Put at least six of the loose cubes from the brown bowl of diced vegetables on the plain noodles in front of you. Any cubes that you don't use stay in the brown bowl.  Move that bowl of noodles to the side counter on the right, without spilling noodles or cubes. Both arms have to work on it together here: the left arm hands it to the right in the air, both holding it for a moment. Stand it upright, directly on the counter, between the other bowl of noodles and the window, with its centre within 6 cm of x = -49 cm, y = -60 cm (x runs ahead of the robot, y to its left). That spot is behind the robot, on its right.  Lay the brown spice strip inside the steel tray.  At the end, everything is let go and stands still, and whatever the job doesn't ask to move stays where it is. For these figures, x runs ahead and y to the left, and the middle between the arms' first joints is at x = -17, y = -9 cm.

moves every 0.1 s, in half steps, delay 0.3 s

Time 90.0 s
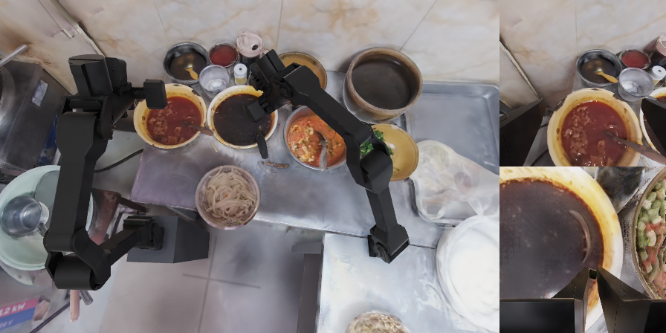C573 R513699359477593530579500561006 L433651352504562578600499496086

R437506285495448491500
R463506318496456493500
R482504360497466494500
R495504416499480496500
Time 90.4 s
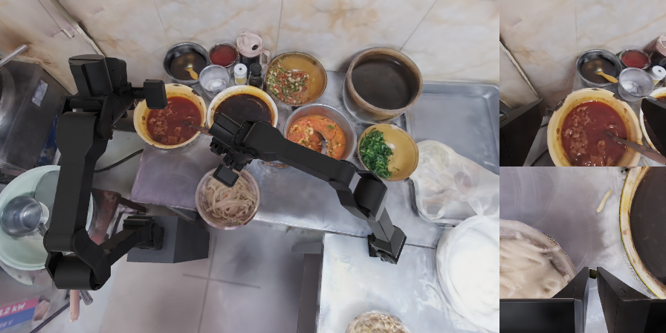C573 R489699313473595515548500588006 L433651352504562578600499496086

R499502469500492497500
R502502496
hold
hold
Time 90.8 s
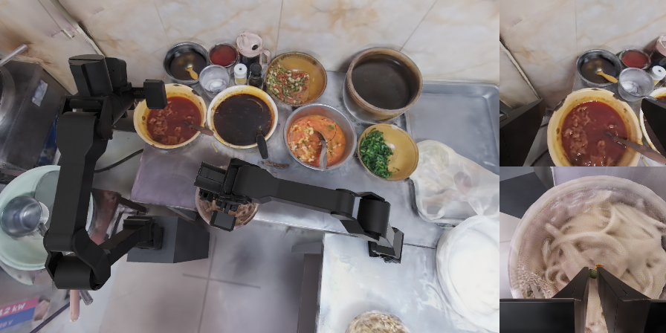C573 R485699288474596508529500596006 L433651352504562578600499496086

hold
R500498500500500500514
R501492501500502500509
R500494500
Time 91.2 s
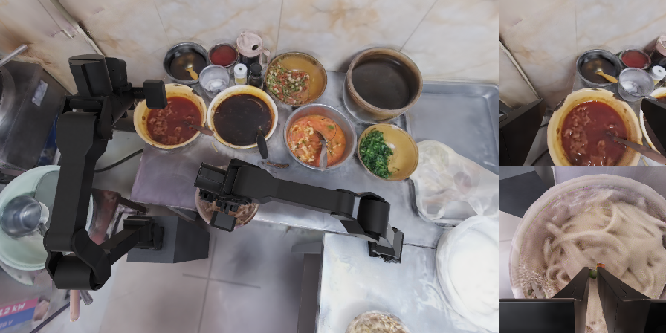C573 R486699288474596508529500596006 L433651352504562578600499496086

hold
hold
hold
hold
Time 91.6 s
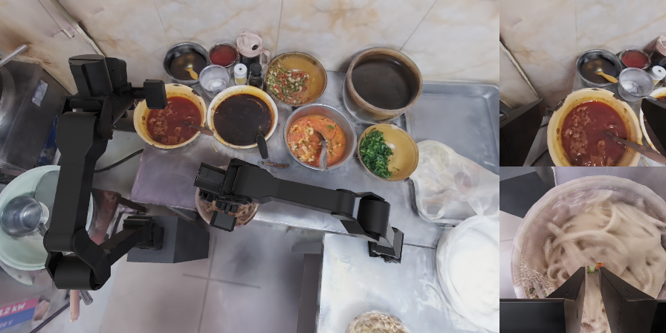C573 R486699288474596508529500596014 L433651352504562578600499496086

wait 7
R499500511501502501500
R502500544503508503500
R508500592503518503500
R516496638505528506500
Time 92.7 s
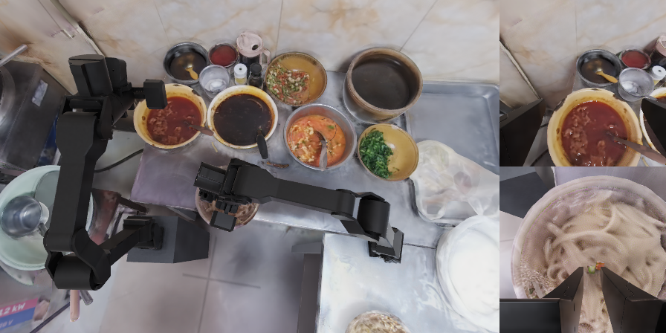C573 R486698289474596508530500596015 L433651352504562578600499496086

R534498673507534507500
R557498699507540507500
R583498716509544508500
R608496717511546506500
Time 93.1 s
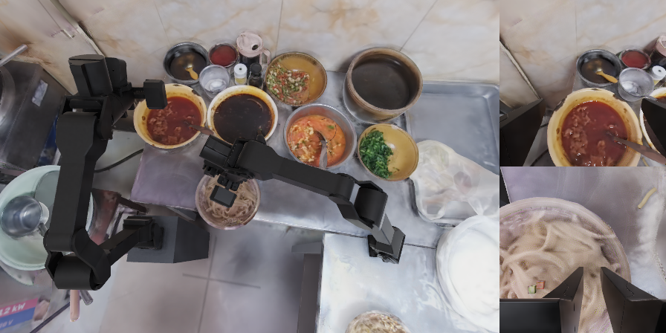C573 R488698309472595515543499590015 L433651352504562578600499496086

R633498711512546505500
R649498697512544505500
R660500673511542503500
R658498643510538502500
